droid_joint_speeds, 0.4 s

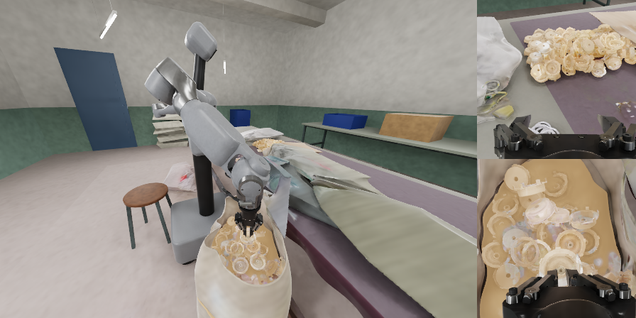R joints 6 -33 -83 78 17 29 -53, 19 -686 6, 9 17 -98, 88 -47 0, 11. L joints 136 -50 -109 -124 -56 33 49, 297 425 228, 72 -36 -59, -42 -91 4, 88. Camera -176 -1035 471, 38 85 -37, 91 -40 1

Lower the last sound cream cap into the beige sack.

[0.11, 0.06, -0.15, -0.06, -0.05, -0.01, 0.08, 0.94, 0.00, 0.00, 0.00, 0.00, 0.00, 0.00, 0.00, 0.00]
